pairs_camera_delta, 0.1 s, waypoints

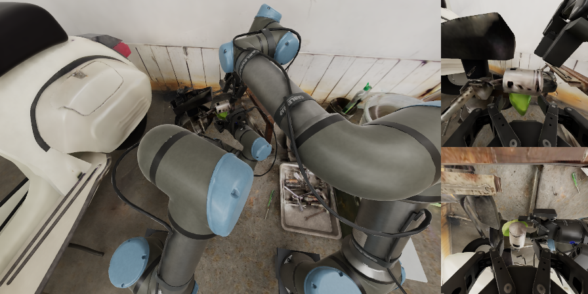R 35 -230 690, -37 60 71, 36 80 -48, 70. L 13 -164 762, -45 -60 67, 87 -46 17, 80. Camera 953, -5 -50 -86

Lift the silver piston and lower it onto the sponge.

R: position x=+0 y=+0 z=+0 rotation rx=+0.0 ry=+0.1 rz=-0.1 grip=+1 | L: position x=+40 y=+65 z=-38 rotation rx=+0.0 ry=-0.1 rz=+0.0 grip=-1
